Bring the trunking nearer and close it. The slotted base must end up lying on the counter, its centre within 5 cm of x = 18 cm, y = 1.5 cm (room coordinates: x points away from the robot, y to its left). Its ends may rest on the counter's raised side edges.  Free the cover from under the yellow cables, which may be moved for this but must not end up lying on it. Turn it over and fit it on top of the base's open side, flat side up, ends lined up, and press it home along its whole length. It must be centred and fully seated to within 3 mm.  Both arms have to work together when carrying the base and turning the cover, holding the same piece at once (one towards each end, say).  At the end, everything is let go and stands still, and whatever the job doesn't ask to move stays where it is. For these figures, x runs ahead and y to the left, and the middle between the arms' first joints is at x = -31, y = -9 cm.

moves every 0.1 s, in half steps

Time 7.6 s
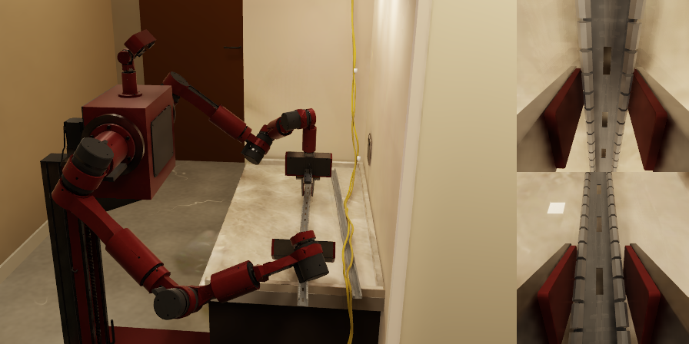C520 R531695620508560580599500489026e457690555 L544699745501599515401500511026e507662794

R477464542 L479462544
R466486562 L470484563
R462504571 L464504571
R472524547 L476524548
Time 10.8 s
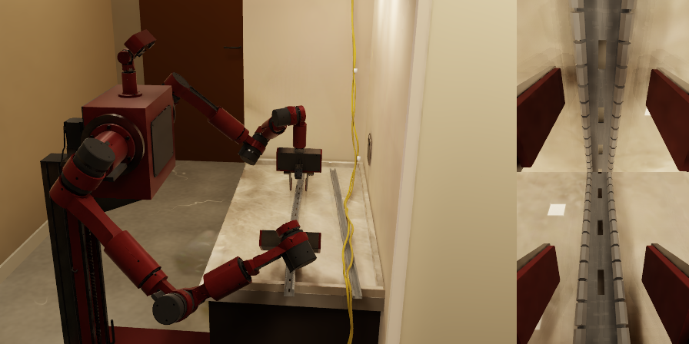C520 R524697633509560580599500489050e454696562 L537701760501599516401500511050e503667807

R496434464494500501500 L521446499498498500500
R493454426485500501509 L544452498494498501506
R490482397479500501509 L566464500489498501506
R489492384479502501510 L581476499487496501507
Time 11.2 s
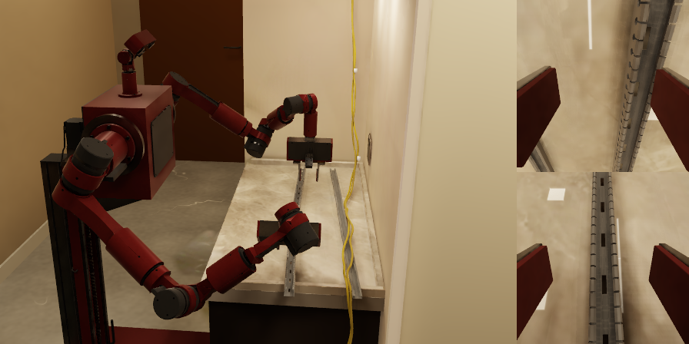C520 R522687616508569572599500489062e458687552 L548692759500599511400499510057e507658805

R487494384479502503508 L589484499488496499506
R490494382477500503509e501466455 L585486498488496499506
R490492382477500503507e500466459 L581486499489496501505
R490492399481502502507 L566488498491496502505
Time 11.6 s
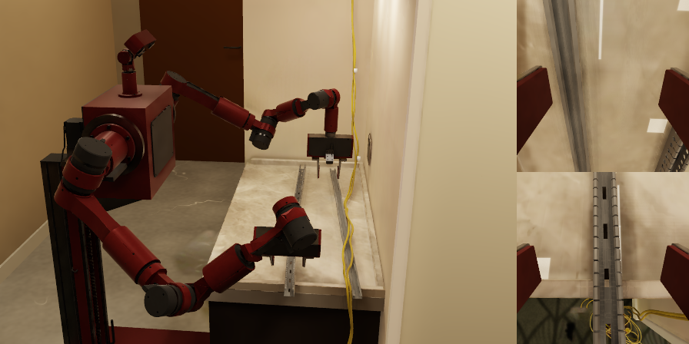C520 R519686592507580560599500489075e458680542 L565689759499600502400499507066e511649802

R491494411483502502505 L554490497492496500500
R494496439489500501500 L535494498e505490479
R497496462494500501500 L521494499e503498480
R498498483e503500505 L509498498
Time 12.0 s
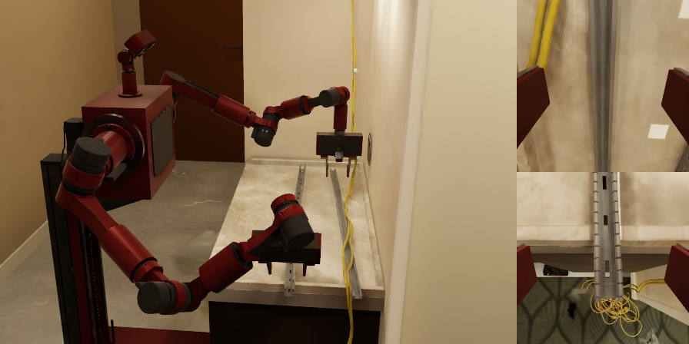C520 R518685581506584554599499489078e457676537 L572688759499600499400499506069e512646798

R499498494e504504509
R500500502
hold
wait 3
L500514500498500500492
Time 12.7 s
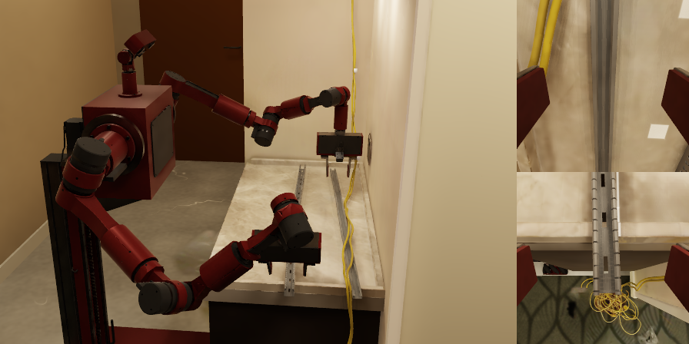C520 R518685580507584554599499489078e457677538 L572688759500600499400500506066e512646798

L500530498498500500492
L502554499500500500482
L502572500500500500483
L500560500500500500493
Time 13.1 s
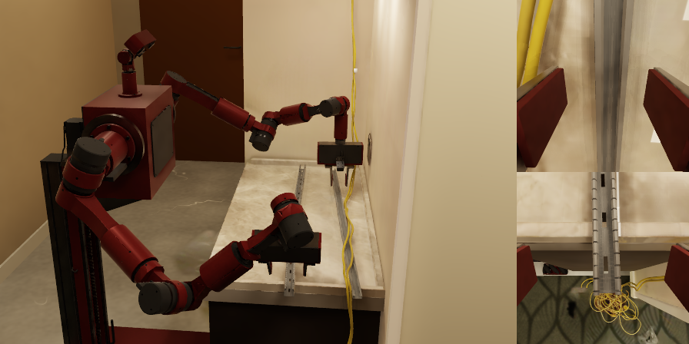C520 R518685580507584554599499489078e457677538 L573699758501600498400501506046e511651798

L500542502
L500526500
L500516500e496516491
L500506500500500500460e497512489
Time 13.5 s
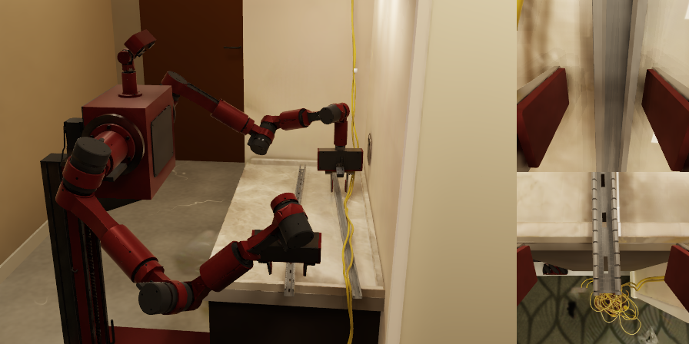C520 R518685580507584554599499489078e457677538 L574703759501600498400501506034e509655798

L498502500500500500460
L498502500500500502477
L500500500500500502477
L500500500500500500477
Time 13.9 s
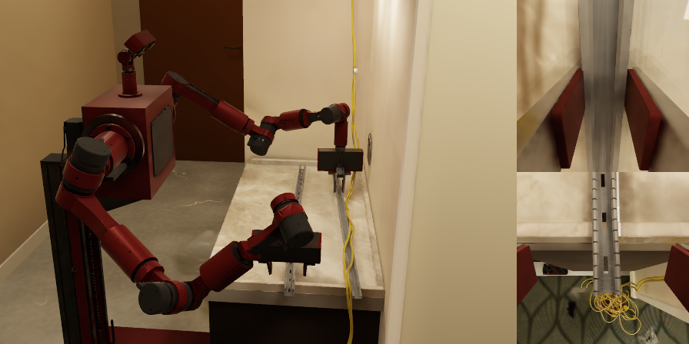C520 R518685580507584554599499489078e457677538 L574703759501600498400501506023e509655797

hold
hold
hold
hold
R508492502498502491507 L498492500502500499490
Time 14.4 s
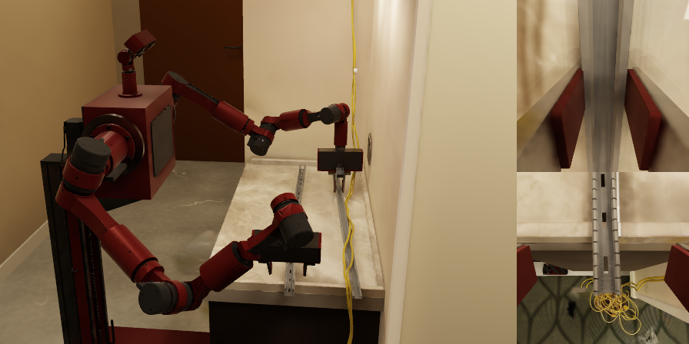C520 R518685580507584554599498489080e457677538 L573703759501600498400501506023e509655798

R514482503498502485507 L498484500503498497490
R525466506497504470500 L496474501503498495490
R534452511496506458500 L494464501506498491490
R534450512494506451500e482522506 L492458500507500489490
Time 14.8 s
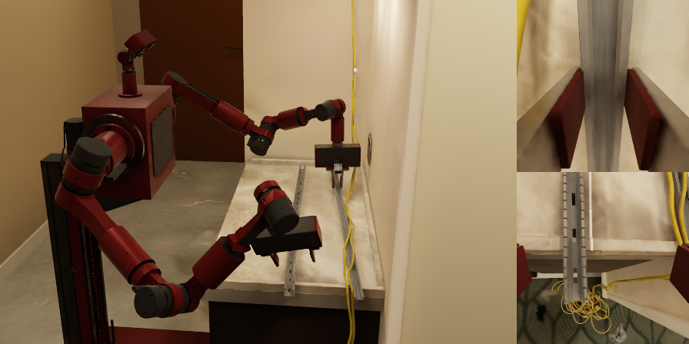C520 R523678582525582552597479486085e456678537 L572699758504600501400504505023e509655798

R532452512492506449500e477528509 L490454500507498489490
R526458511492506449500 L487450501509498490490
R522460510492506449500 L486448499509500488490
R517466508492506449500 L487448501507500487490
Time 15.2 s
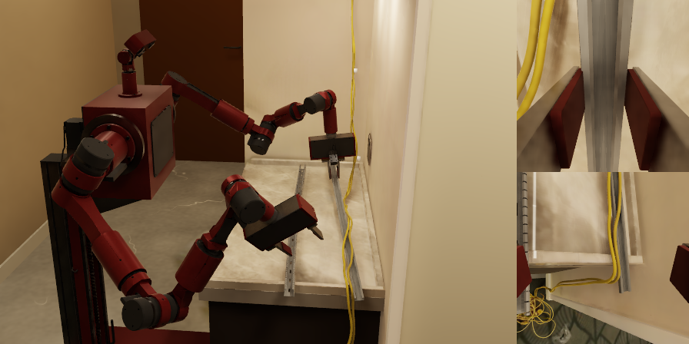C520 R530667585560566545578439485085e447685537 L569688758513599508401512504023e510654799

R511468507490506448500 L489450503507500487490e502498492
R503474505490508450500 L494450509507500487490e501496494
R501478506490508450500 L499452514507500487490
R495486505489506452500 L500452518507502487490
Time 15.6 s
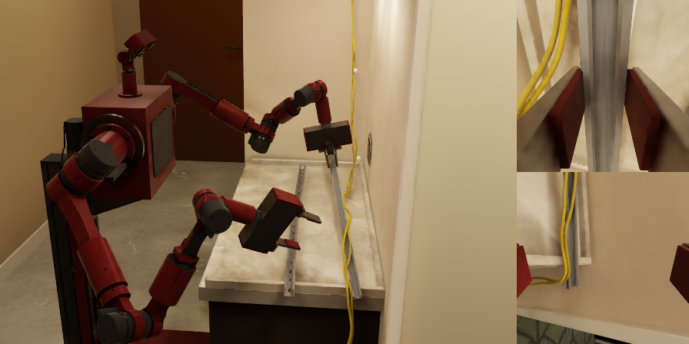C520 R531661586583541537548413488085e431696538 L567678760522597513402521506023e510652799

R489490503489506452500 L499452520507502487490
R485494502490506456500 L499452520507502487490
R483498502491506461500 L500454518505502487490
R481500502490506465500 L500454518506502485490e501494504
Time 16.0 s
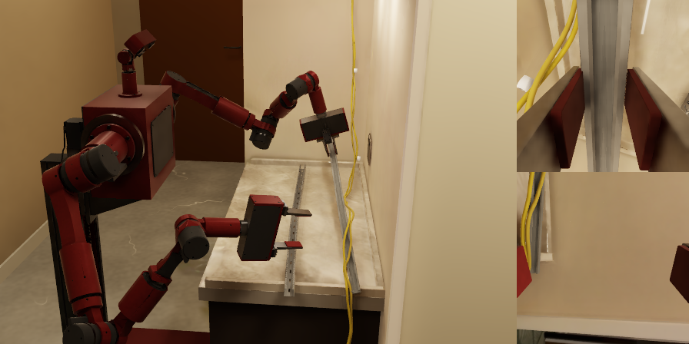C520 R528659587594514531517402494085e410706542 L567668765531593517405530508023e511649801

R479504501492504467500 L497452520508502485490e502494500
R479506501491504469500 L493454519507502487490
R479508501493504469500 L494454517507502487490
R477508501493504471500 L494454517507502487490
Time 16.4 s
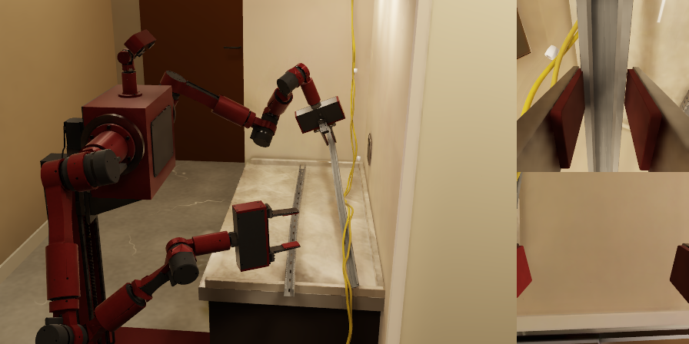C520 R523658587596492528492400500085e392709544 L566658768540589521409539511023e511647803

R478510499492504473500 L492454517505502487490
R476510498492504473500 L490456516505502487490
R474512498492504475500 L490458514507502487490e501496494
R471512499492504473500 L491462512507502489490e502498490
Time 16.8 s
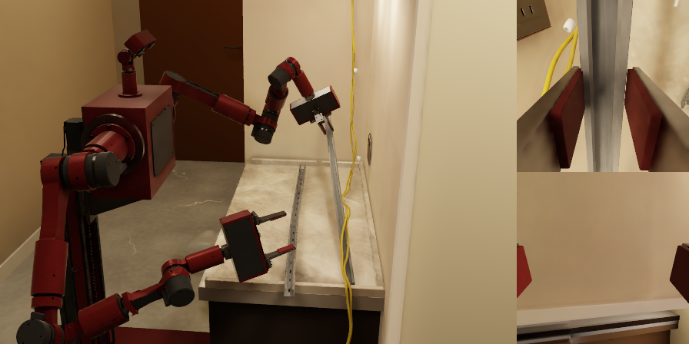C520 R518660587593474526472404506085e381704538 L564649772548584525412546516023e512644804

R470512497490504473500 L492468508504500491490
R466518496489504470500 L493484502503500495490
R462518497487504468500 L497496497
R457520498488504466500 L496502499500502498490
